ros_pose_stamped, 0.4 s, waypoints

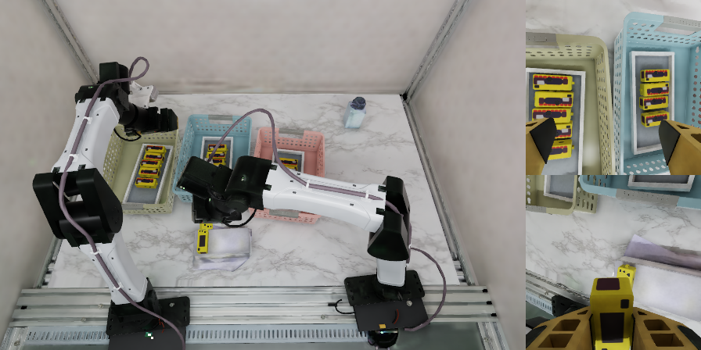R 178 133 190, 19 40 -90, 8 -92 -39, 25. L 464 260 176, 39 -29 -87, -15 -95 25, 78. Camera -118 41 856, 50 -7 -86, -11 -99 1
right_pose: {position: {x: 0.1779, y: 0.1325, z: 0.1905}, orientation: {x: -0.974, y: -0.019, z: -0.103, w: 0.201}}
right_gripper: {position: 0.0245}
left_pose: {position: {x: 0.4645, y: 0.2597, z: 0.1761}, orientation: {x: 0.966, y: -0.048, z: 0.209, w: 0.142}}
left_gripper: {position: 0.0777}

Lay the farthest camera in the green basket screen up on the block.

right_pose: {position: {x: 0.1532, y: 0.1104, z: 0.1185}, orientation: {x: -0.999, y: 0.030, z: -0.007, w: 0.034}}
right_gripper: {position: 0.0173}
left_pose: {position: {x: 0.5104, y: 0.3182, z: 0.0912}, orientation: {x: 0.966, y: -0.090, z: 0.242, w: 0.004}}
left_gripper: {position: 0.0767}
